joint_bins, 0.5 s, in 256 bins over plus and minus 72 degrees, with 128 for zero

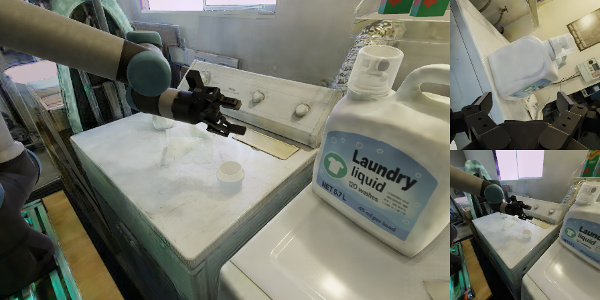R joints -205 -84 111 -22 -226 120, 496 -268 197, 36 -93 -6, -40 -22 89, 85. Camera 153 -600 421, 56 63 -54, 73 -68 -4

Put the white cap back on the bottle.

130 129 149 115 120 209 255
